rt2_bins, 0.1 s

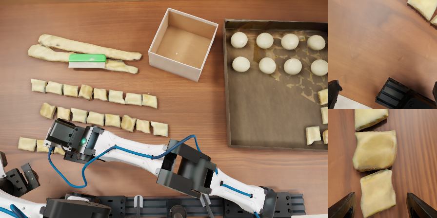R 187 309 36, 9 44 -89, 98 -21 -1, 53. L 67 433 128, 17 8 -98, 50 -87 1, 94. Camera 38 27 919, 29 0 -96, -2 -100 -1

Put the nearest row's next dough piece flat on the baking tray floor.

0 128 129 128 128 128 128 108 128 128 128 128 128 128 0
